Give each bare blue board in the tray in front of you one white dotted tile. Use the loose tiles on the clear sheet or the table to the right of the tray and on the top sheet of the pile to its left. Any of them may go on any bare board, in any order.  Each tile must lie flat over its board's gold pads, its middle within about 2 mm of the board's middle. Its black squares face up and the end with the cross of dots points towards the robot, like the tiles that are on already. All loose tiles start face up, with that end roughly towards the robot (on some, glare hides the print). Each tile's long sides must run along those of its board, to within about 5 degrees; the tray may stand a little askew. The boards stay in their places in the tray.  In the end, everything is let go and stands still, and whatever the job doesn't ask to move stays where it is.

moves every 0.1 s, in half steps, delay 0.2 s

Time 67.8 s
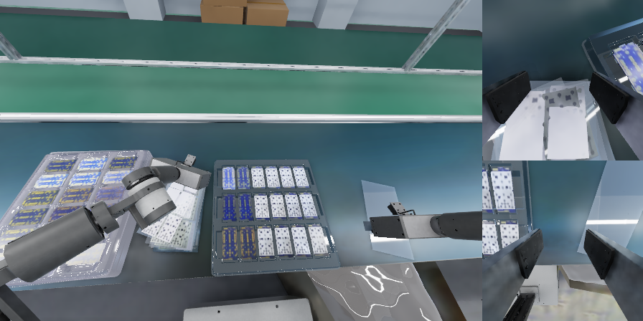C556 R601629285498597525600500506048e651592237 L467649334519581555595499468071e411581239

hold
hold
hold
hold
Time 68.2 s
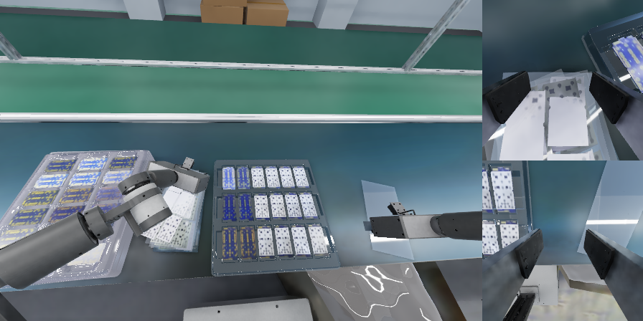C556 R601629285498597525600500506048e651592237 L467649333519581555595500468071e409582238

L500500498e498500500
L498500496e496502498
L498500496e496502498
Le498500500
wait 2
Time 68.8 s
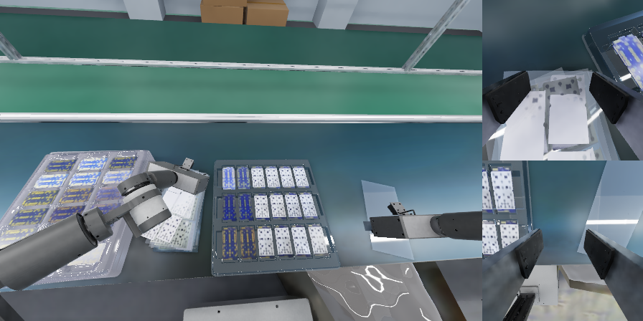C556 R601629285498597525600500506048e651592237 L466649332519581555595500468071e409582238

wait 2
L506496502500500500495
L512492505500500500495
L514494503500500500492
L514498499500500500492e525532490
L508504499500500500492e525542484
